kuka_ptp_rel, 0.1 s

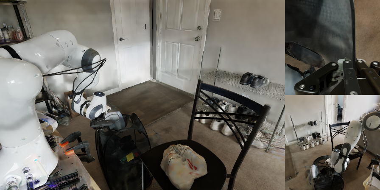R joints 28 79 13 -94 7 179 -41, 423 405 -214, -2 24 -97, -90 42 12, 5. Camera 8 -570 567, 59 67 -44, 74 -67 -3

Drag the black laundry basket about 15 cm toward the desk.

PTP_REL {A1 0.17, A2 -0.01, A3 -0.18, A4 0.29, A5 0.03, A6 -0.35, A7 0.11}
GRIP(0.4)
